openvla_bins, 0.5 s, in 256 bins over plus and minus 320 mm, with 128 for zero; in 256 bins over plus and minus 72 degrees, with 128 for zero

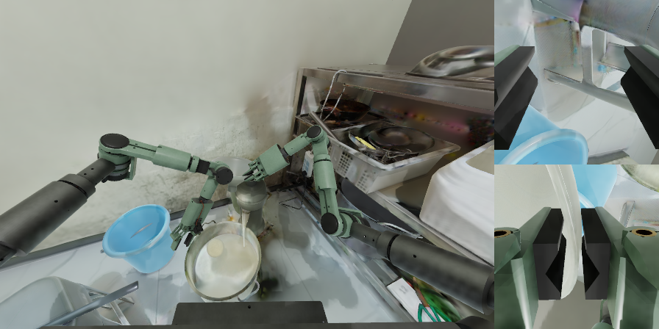R 0 56 726, -74 51 44, 36 85 -38, 8. L -253 308 616, -46 89 8, -49 -18 -85, 46. Base. Camera 1129, -2 -81 -58

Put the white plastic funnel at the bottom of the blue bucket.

128 126 129 128 129 130 0 170 19 155 199 163 71 159 128 128 128
